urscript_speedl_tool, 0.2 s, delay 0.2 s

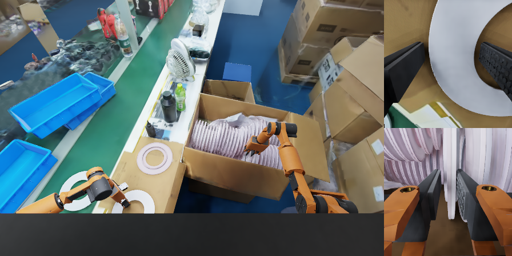R 322 910 486, 1 99 17, 97 3 -23, 17. L -323 910 237, 0 100 0, 72 0 -69, 60. Base. Camera 924, 0 81 59, 100 0 0

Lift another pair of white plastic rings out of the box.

speedl(in_tool([0.002, 0.001, 0.001, 0.00, 0.00, 0.00]), a=5) # right
rq_move(255) # right
speedl(in_tool([0.000, 0.000, 0.000, 0.00, 0.00, 0.00]), a=5) # left
rq_move(38) # left
set_base([0.000, 0.000, -0.02])
